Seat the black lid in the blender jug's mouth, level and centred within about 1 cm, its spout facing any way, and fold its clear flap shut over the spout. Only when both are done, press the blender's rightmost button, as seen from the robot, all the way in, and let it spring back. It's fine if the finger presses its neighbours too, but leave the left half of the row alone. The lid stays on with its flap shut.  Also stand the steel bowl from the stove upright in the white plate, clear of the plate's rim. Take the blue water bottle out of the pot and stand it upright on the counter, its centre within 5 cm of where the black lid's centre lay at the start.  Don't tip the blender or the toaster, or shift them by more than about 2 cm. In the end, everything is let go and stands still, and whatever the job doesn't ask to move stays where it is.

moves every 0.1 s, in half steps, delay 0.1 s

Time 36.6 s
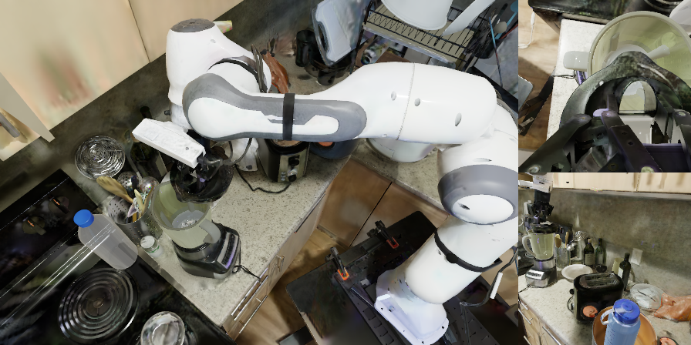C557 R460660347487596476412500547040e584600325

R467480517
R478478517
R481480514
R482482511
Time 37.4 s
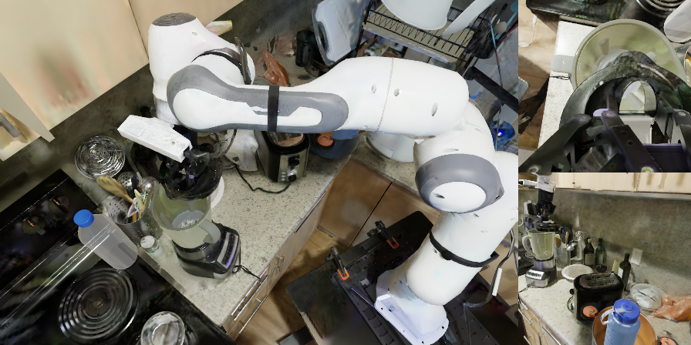C557 R456658350488596475411501546039e578604330

R500496500
hold
hold
R504502499
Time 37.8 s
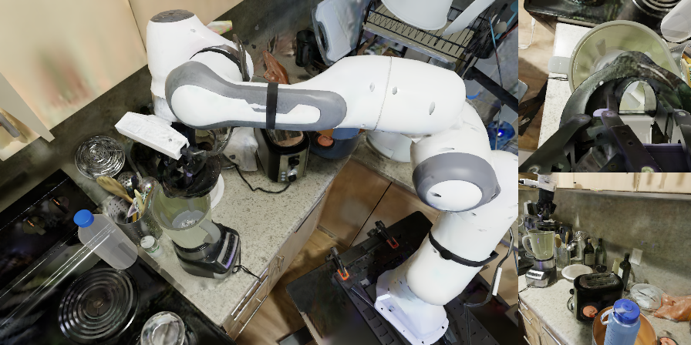C557 R455657350488596475412501547039e577604331

R504500499
R504502501
R504502501
R504502501
R504502501
R504502501
R504502501
R504502501
R504502501
R504500501
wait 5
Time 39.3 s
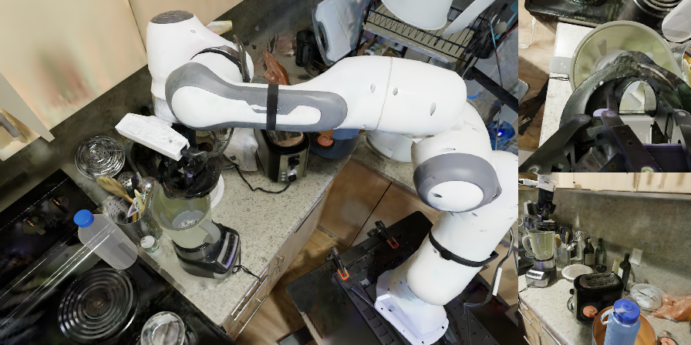C557 R456657350488596475412501547039e578604330

hold
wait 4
R488506480506498498490
R480512464511498495490
R469518440519500493490
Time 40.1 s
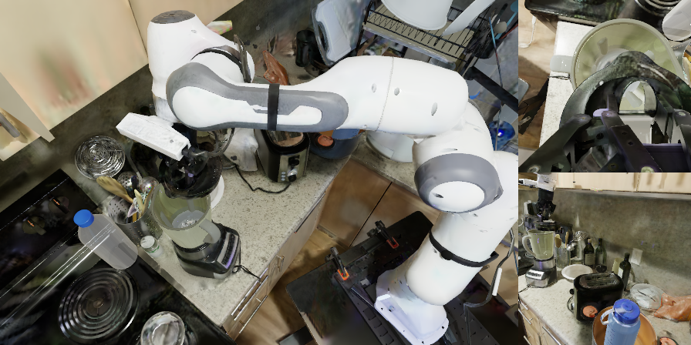C557 R456658349489597477411501546039e577604329

R460524422524502489490
R457524427520502490490
R459524441516502491490
R461528463507502496490
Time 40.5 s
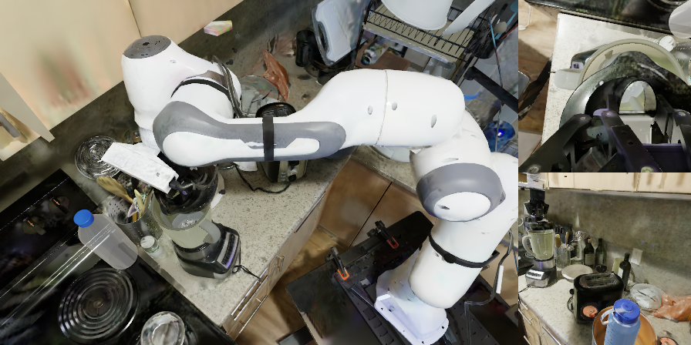C557 R453661338494599489411500546039e575604327

R463530477
R464532483
R466532482495504504490
R471532485489502505490
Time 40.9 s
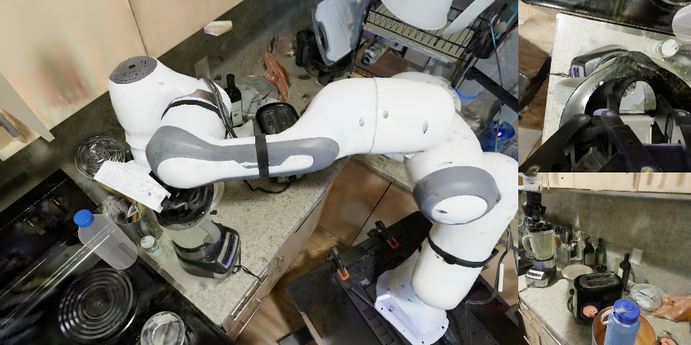C557 R451664336495599490411500546039e573605326

R477532486484502509490
R483532490478502510490
R490532494477500508490
R495526497479498508490
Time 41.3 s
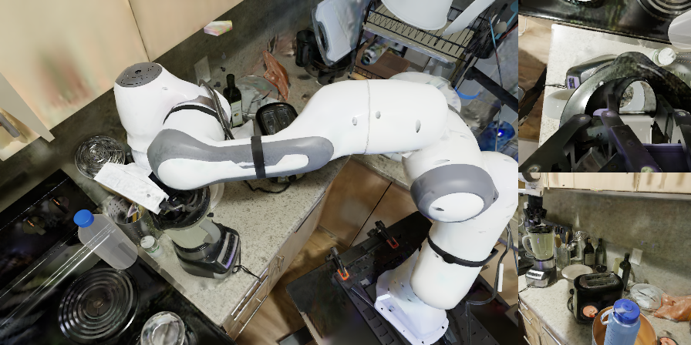C557 R449669335491598483412500548040e573605327

R497520497486498508490
R499516496488498508490
R499516498491498507490
R501514498491496507490
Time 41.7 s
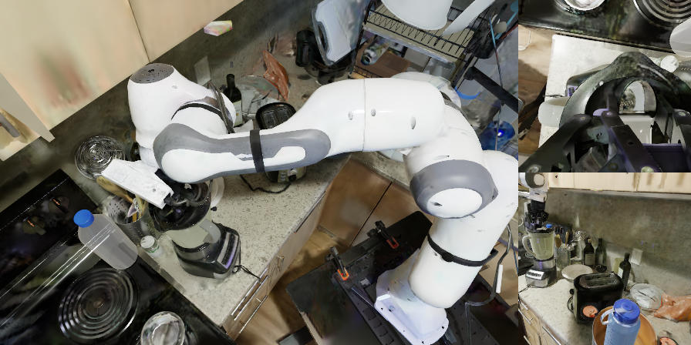C557 R449672336489597477412501548040e574605329

R501508498495496505490
R501508498495496504490
R501508498
R501508498
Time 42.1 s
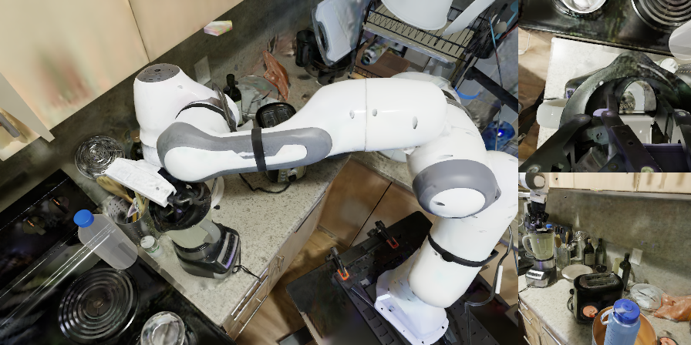C557 R449672336487596476412500548040e575604328

R499508498
R499508498
R499506498
R499506498
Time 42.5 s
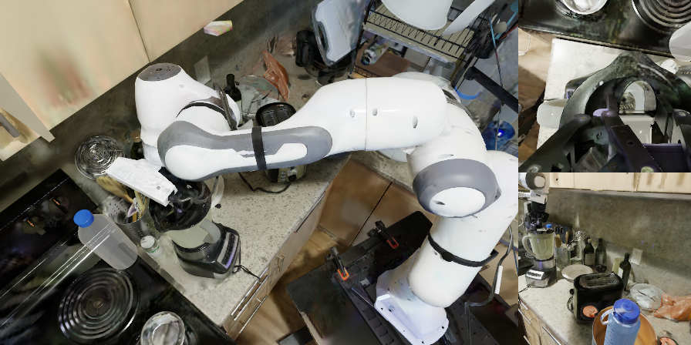C557 R449672336487596475412501547040e575604329

R499506498
R499506498
R499506498
R499506498500500500514
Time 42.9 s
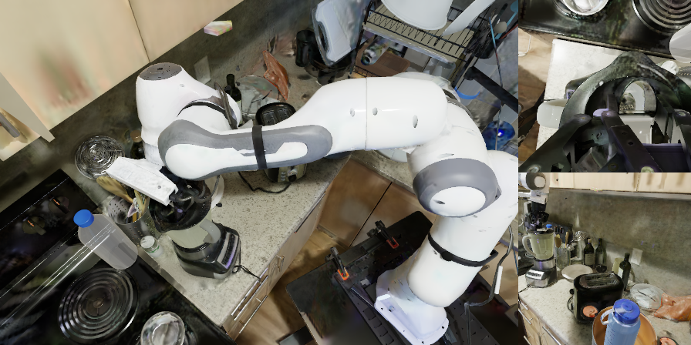C557 R449672335487596475412500547040e575604329

R499506498500500500514
R499506498500500500514
R499504498500500500508
R497496497
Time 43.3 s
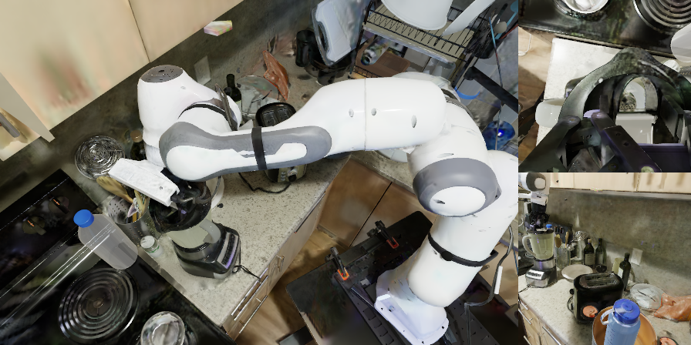C557 R449674336487596475411501547054e576604329

R495490495
R495490495
R496490495
R496490495
R497492497
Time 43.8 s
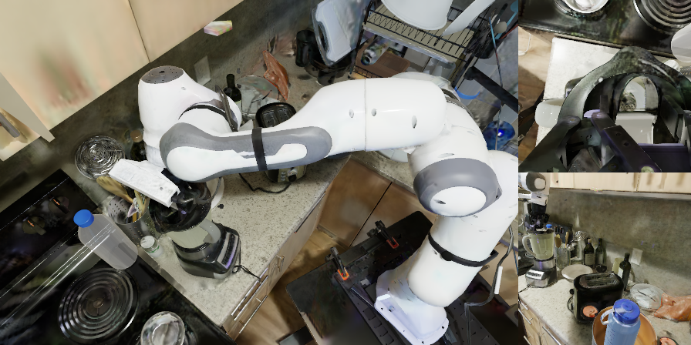C557 R449674336487596475411500546054e576604329

R497496497
R502482506503500497500
R506468515507496496500
R520458540510498493500
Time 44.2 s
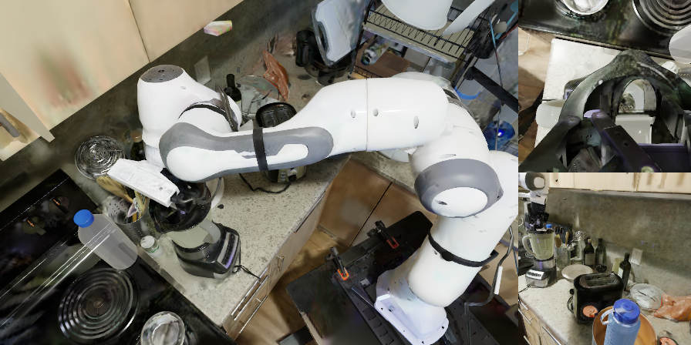C557 R449672335487596475411499546054e576604328

R532458564514498492500
R533468566512500492500
R541482580512500490460
R548494588514498490460
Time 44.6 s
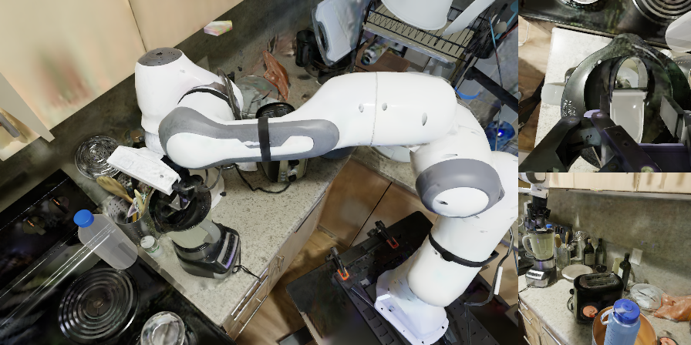C557 R452666342488597480411499546051e577604329

R543500581512496490460
R543510581509496493460
R545518579507496494470
R539528564505498495479
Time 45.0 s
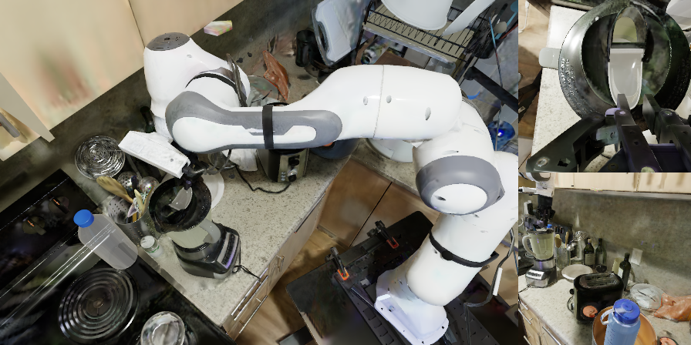C557 R456666353490598483411499546011e578603330

R536538548505498495490
R528542527505498495500
R520540513505496496500
R512536507506496498500
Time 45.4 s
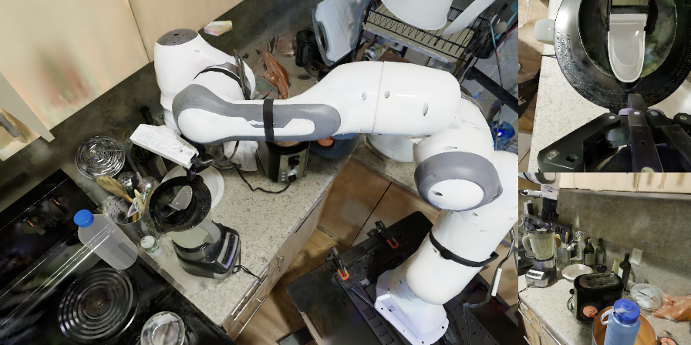C557 R459669357492598483411501546000e578604331

R510534506506498498500
R506526498
R502520491
R498512484
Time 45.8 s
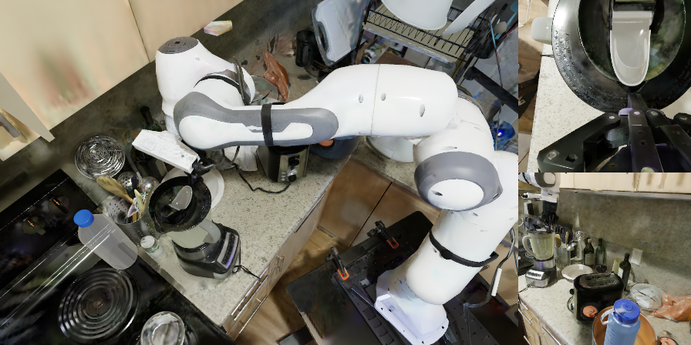C557 R459672356492598483411501546000e578603331

R495510481
R495506481
R495504483
R496496485
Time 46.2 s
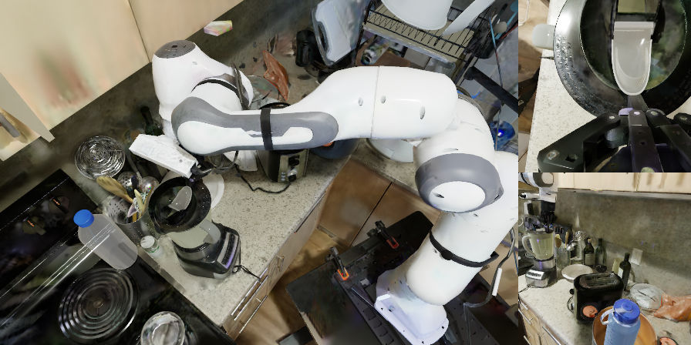C557 R458672354492598483410500544000e578603330

R496488487
R496478487
R496472485
R495470481
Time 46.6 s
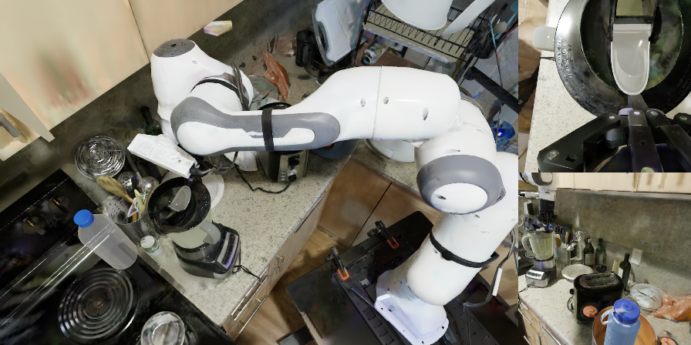C557 R457669353491598484410499544000e578603329

R494472479
R492478471
R489486468
R480492458
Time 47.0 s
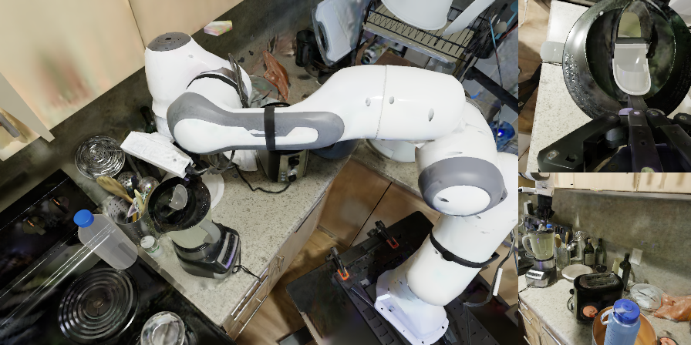C557 R456664349491598484410498544000e578603328

R474496451
R467498441
R461502434
R462508444
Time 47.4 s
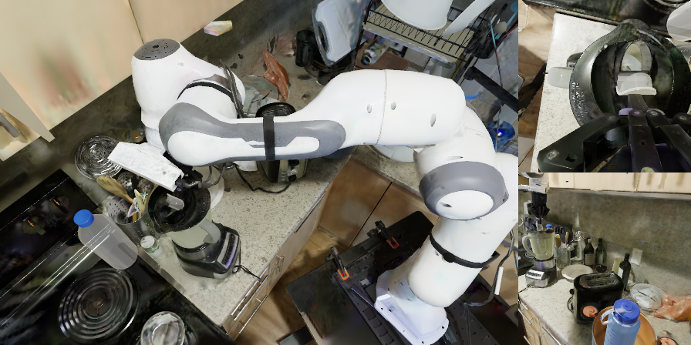C557 R453662339491598485410498544000e577603327

R465512456
R475522478
R482528495
R487532506
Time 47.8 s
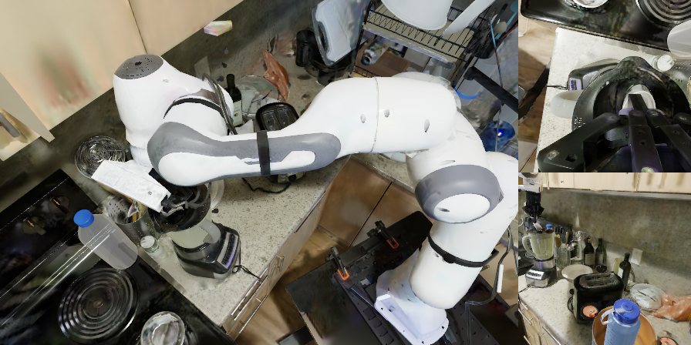C557 R449663332491598484410499544000e574605327

R488534510
R488528510
R490524509
R491508511
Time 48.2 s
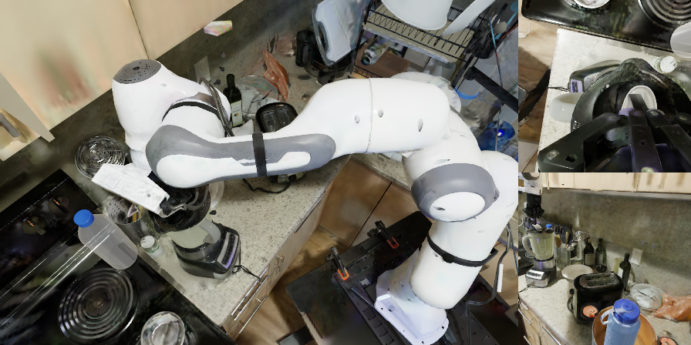C557 R449665332492598484410500544000e573605327

R491494511
R494470514
R494446516
R497456513
R497474511
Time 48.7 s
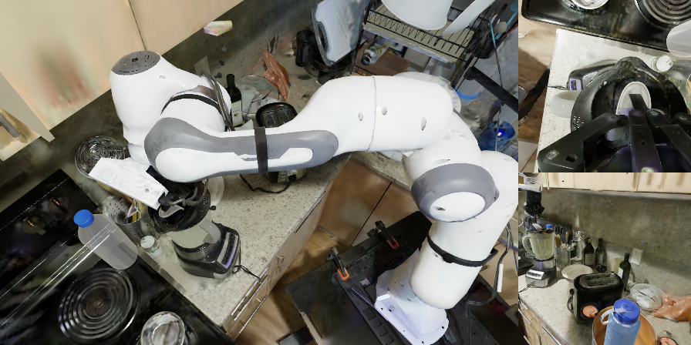C557 R449659333491598484410499544000e573605327

R496496509
R496508509
R496512507
R493510506
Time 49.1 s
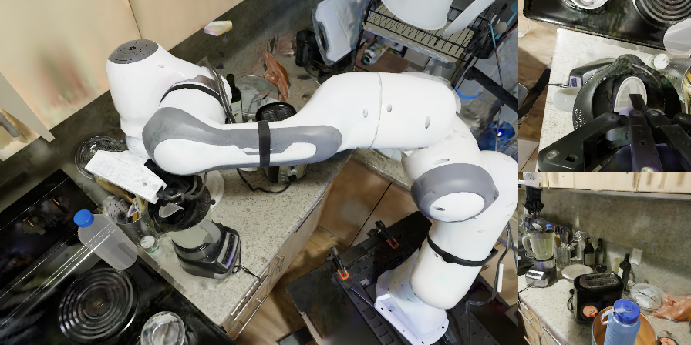C557 R449658334492599485411499545000e572605328

R493506504
R497502503
R498498501
R502496499
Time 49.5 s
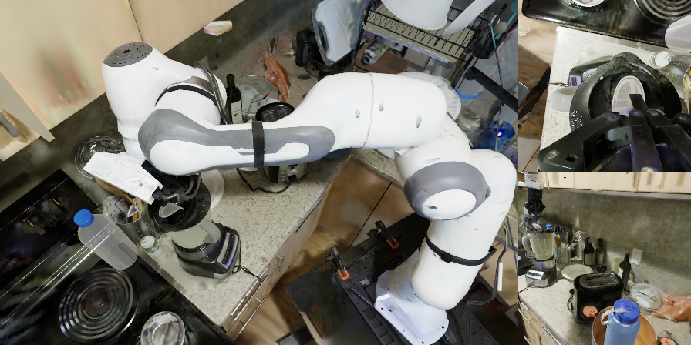C557 R448659335493599485411501545000e571607329

R502496499
R504498499
hold
hold
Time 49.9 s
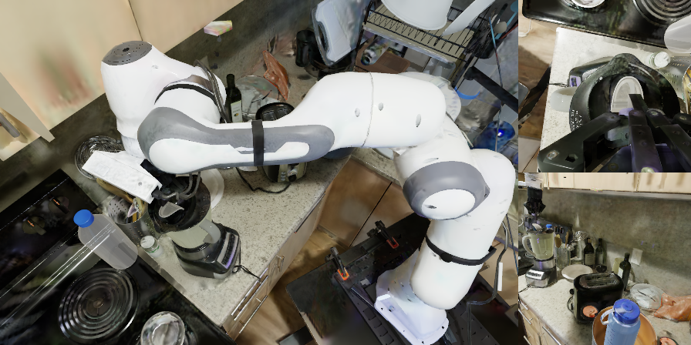C557 R448658334493599485411500545000e571606328

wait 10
R522498506503490503500
R541496512504482505500
R575492523509464510500
R602488530510450514500
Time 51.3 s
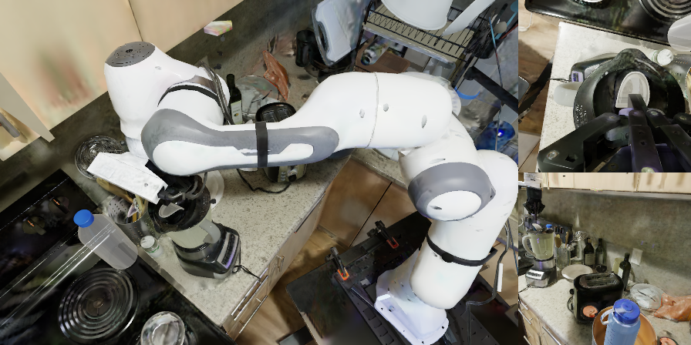C557 R452658336494599486408499539000e576604326

R626486533513440517500
R641486535516436519500
R645494536518434520500
R647504536519432522500
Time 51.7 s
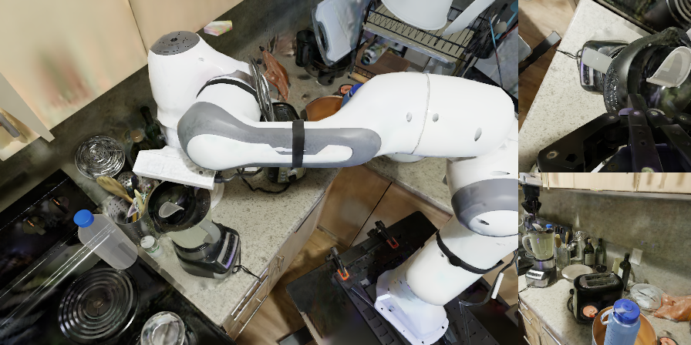C557 R470656341491599489401493510000e590598315

R629526532519432524500
R613544527519430524500
R586568518519430524500
R563584509517428524500
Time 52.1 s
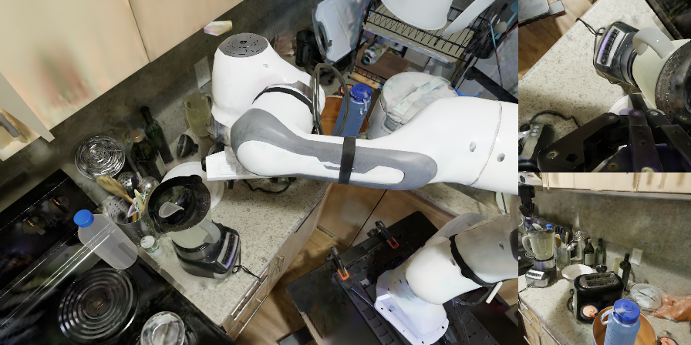C557 R488660346486599494404485476000e605596301

R539604499517428522500
R526616495517426522500
R514616492517426522500
R508608492515426523500
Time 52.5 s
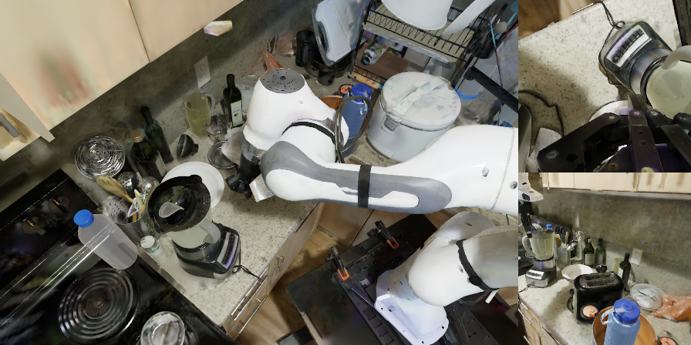C557 R494678347480598497419481444000e613597295

R502596491515426523500
R498588492517426522500
R492592492517430522500
R485602490514434521500
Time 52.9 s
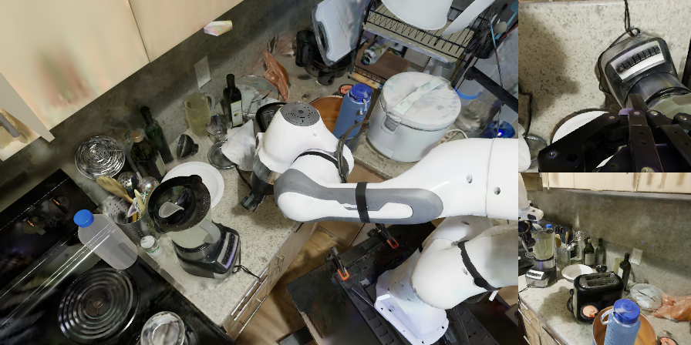C557 R497693347473596496444481419000e615597297

R474626489513440517500
R463648487511446516500
R451656487510452512500
R445656488507456510500
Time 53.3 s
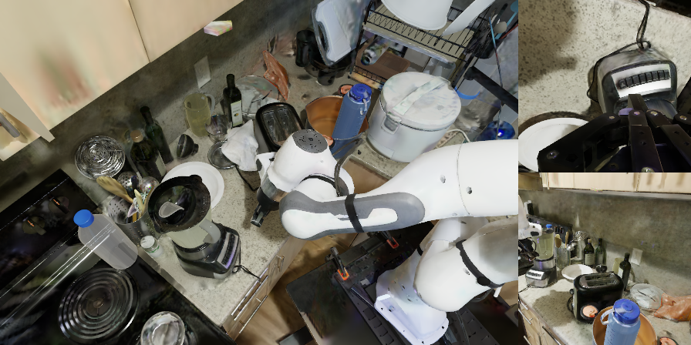C557 R497712345467594494468483407000e610596303

R442628491507464509500
R443600495507470509500
R448560500504478507500
R451526501504486505500
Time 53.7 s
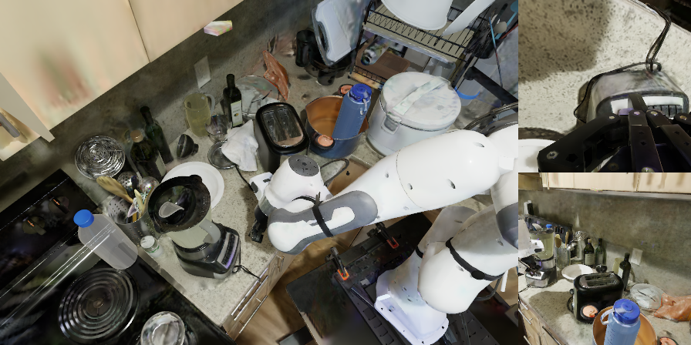C557 R495730344467594492482485403000e598596312

R454506505502490506500
R457496504502492506500
R461496503502494506500
R465496500502494506500
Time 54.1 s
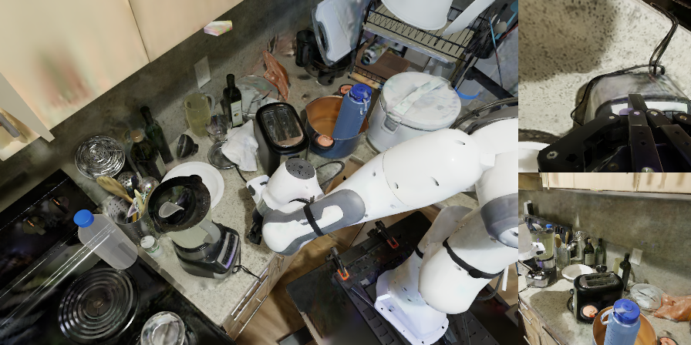C557 R493731344466594492484486402000e594596314

R469500500
R477504500
R488506501
R497504503
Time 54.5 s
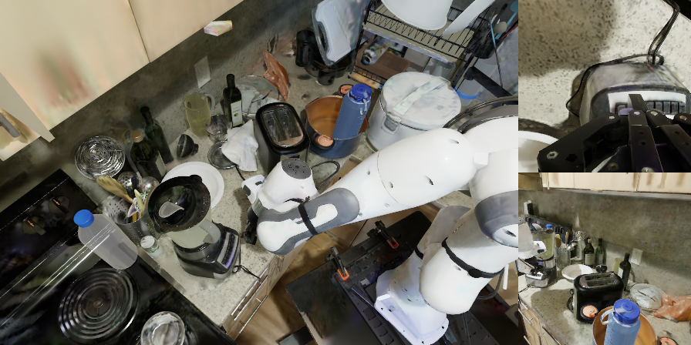C557 R489731344464593492487486402000e592597315

hold
R502496501
R504494499
R503494497
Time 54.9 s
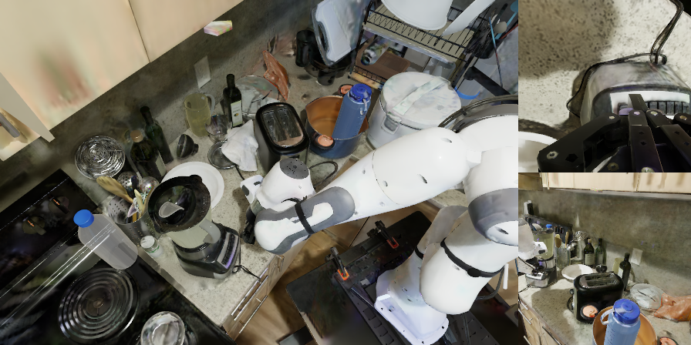C557 R488731344464593492487486402000e591597316

R503496497
R503496497
R503496497
R503496497
R504496499
R504496499
R504496499
R506498498
R505500496
R505502496
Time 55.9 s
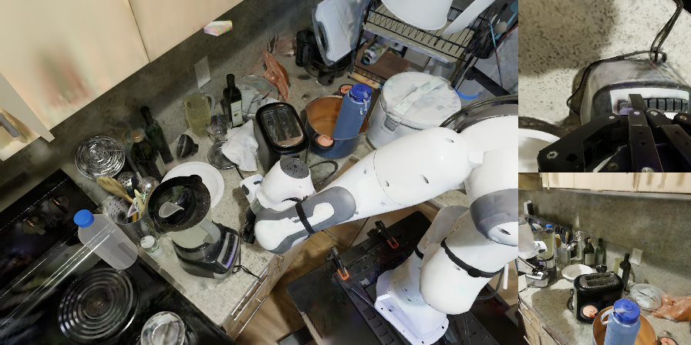C557 R488730345464593492487486402000e591597315

R505502496
R505502496
hold
hold
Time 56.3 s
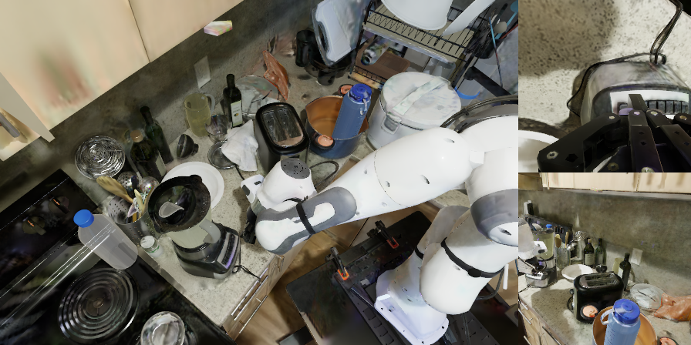C557 R489731344464593492487486402000e591597315

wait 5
R494502502
R489506505498504499500
R485508506
R481512507
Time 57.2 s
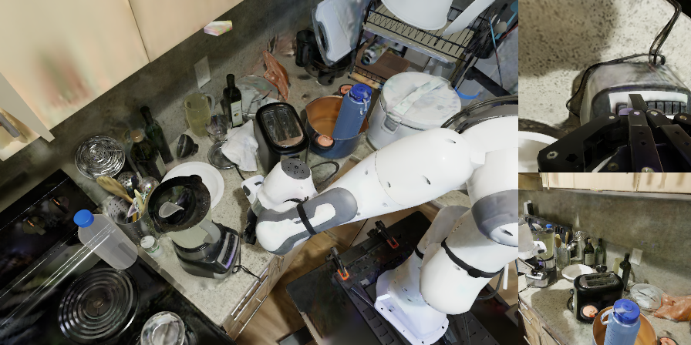C557 R489731344464593492486486402000e592597315

R477516508
R474520509
R470522511
R468526511
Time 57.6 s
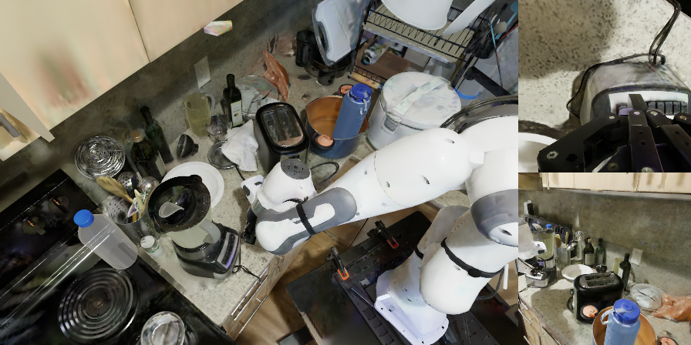C557 R489731344465593491485485402000e591597315

R464526512
R464528514
R463528515
R464528514
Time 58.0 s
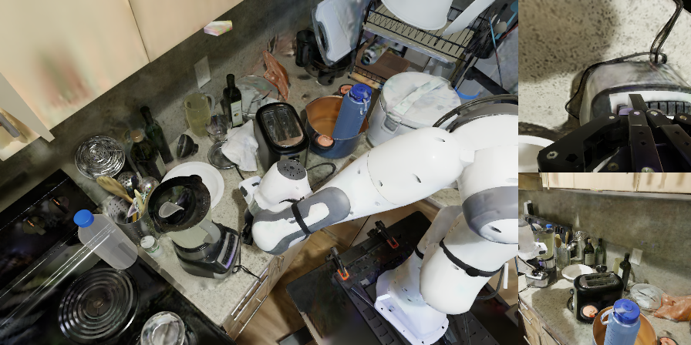C557 R487733344465593491485485402000e588598317

R464528514
R465526516
R465526516
R465526516
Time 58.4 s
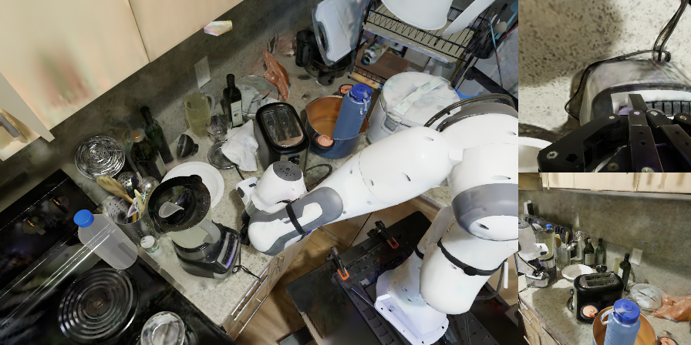C557 R485735345465593491485485402000e585599318

R465528516
R467528515
R465528516
R465530516
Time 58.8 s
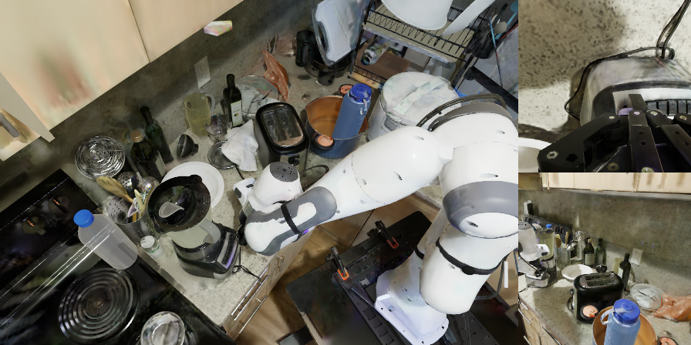C557 R483736345465593491485485402000e583600319

R467526515
R467528517
R466530518
R500500500500500500500
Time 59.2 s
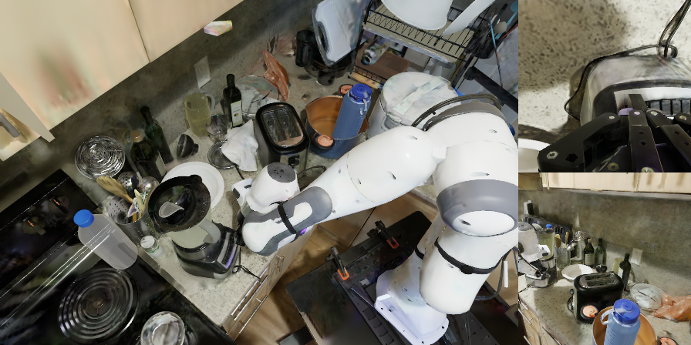C557 R482737345465593491484485402000e582600320

hold
hold
hold
hold
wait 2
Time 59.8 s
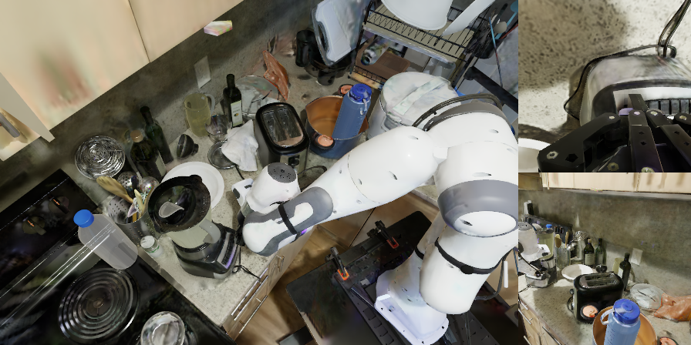C557 R482737345465593491485485402000e582600320

R515486496
R533470491
R552456471498506499531
R565448451496510499531
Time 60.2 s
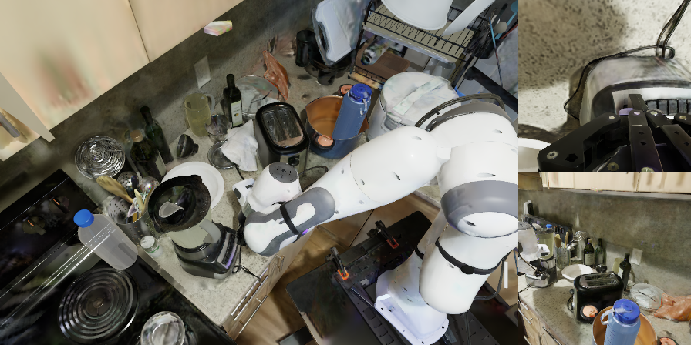C557 R484735344465593491483484403003e586599318

R573452413489528497528
R575458383482542497519
R565466355476554496509
R553470342474560497500
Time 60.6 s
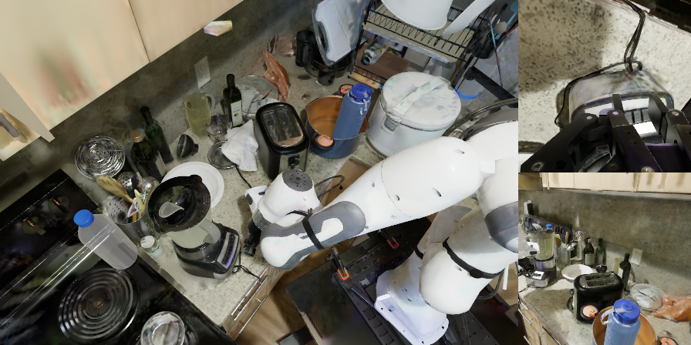C557 R493730330465593489466477409031e596596310

R511472347474564497500
R473474358474566497500
R422476378474564497500
R389484394476560496500
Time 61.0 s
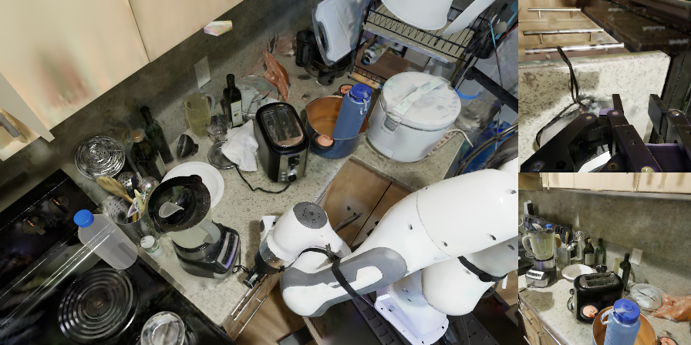C557 R493726306464593489439467428031e602596303

R398490431481544497500
R384500443481540497500
R400506461483530499500
R390506454481530499500
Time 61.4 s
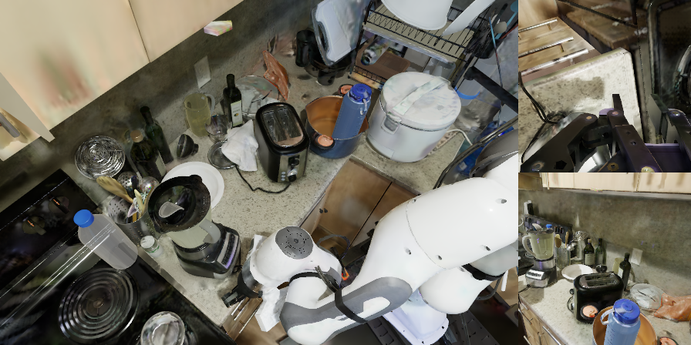C557 R481724297463592491425464445031e596597304

R400506455483524499500
R384504443481530499500
R368502435479534500500
R376504441479532500500
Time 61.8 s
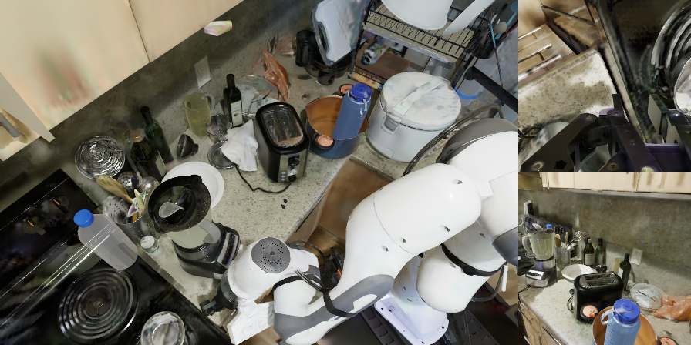C557 R469723290461592490418461459031e586599310

R390510448481528497500
R425518469486518496500
R451518487493510496500
R468516498499504496500
